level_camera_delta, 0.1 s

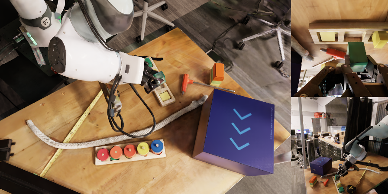R 38 534 343, 62 72 30, -41 -2 91, 27. Camera 602, 0 89 45, 100 0 0

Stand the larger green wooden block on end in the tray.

R502501503500500495474
